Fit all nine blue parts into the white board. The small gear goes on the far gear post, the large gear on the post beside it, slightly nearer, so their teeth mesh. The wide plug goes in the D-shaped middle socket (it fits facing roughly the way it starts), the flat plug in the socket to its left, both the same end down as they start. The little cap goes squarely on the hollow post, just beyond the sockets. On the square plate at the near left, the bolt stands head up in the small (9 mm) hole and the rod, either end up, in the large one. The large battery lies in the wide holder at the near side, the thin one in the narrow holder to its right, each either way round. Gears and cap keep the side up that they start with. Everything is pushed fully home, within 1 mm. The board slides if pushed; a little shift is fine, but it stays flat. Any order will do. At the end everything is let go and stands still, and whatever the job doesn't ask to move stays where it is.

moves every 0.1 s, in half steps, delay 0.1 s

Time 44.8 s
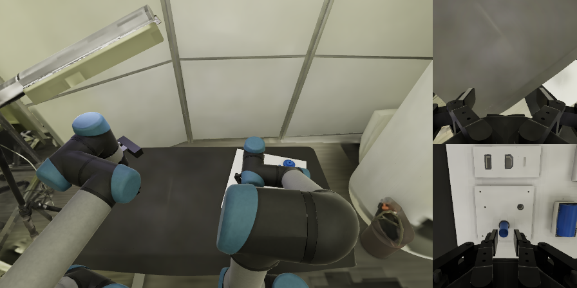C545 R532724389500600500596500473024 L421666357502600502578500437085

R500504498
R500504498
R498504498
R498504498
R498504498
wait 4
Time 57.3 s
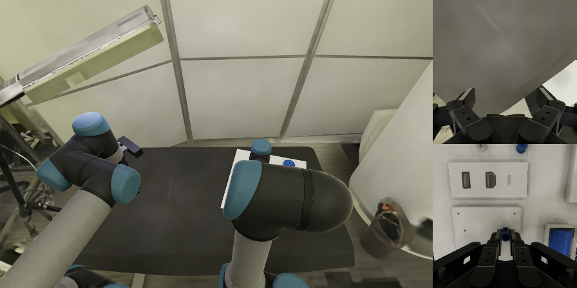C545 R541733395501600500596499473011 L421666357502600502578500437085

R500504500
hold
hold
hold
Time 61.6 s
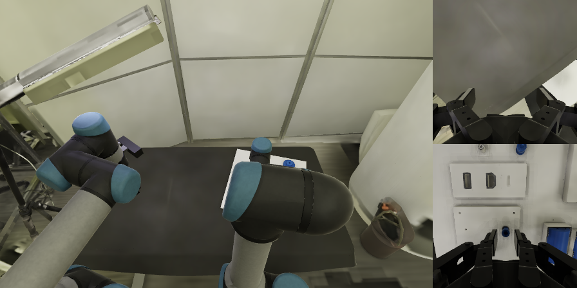C545 R541732395500600499596499473025 L421666357502600502578500437085

R502492504
R502494504
R502494504
R502496502
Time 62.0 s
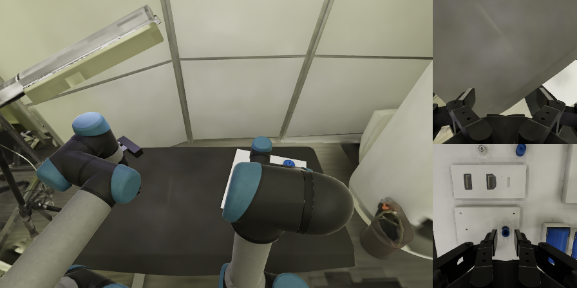C545 R541731396500600499596499473025 L421666357502600502578500437085

hold
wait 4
R507502516
R524502560
R549504615
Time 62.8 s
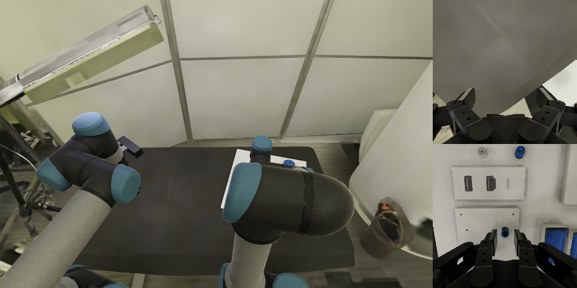C545 R542730396501600500596499473025 L421666357502600502578500437085

R573510659
R586516677
R579518655
R558516610
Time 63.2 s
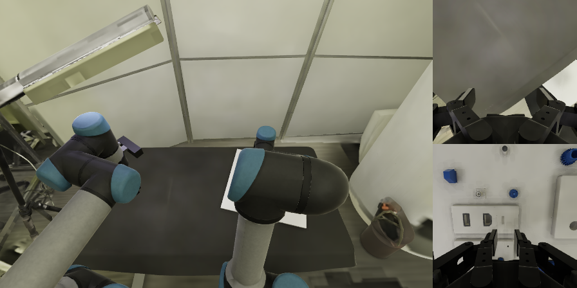C545 R548730410501600500596499473025 L421666357502600502578500437085

R536514566
R518512535
R509510517
R504508506
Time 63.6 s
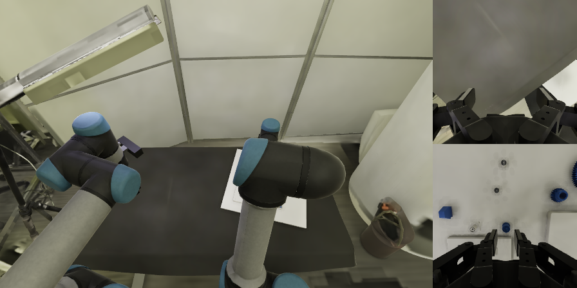C545 R555732424501600500596499473025 L421666357502600502578500437085

R500504498
R496502494
R496500494
R496498494
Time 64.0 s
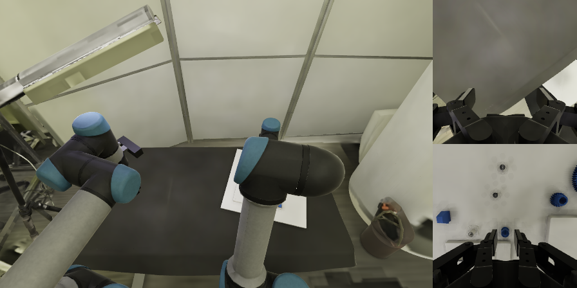C545 R555732425501600499596499473025 L421666357502600502578500437085

R496498494
R496498496
R498496498
R498496500
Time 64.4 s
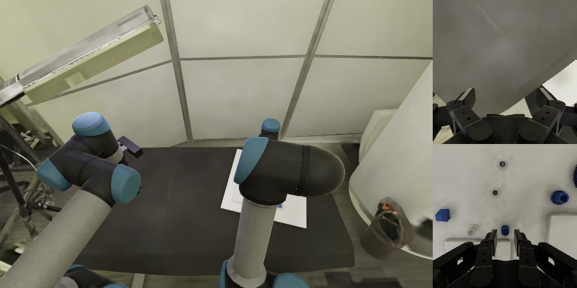C545 R555733424500600499596499473025 L421666357502600502578500437085

R500496502
hold
hold
hold
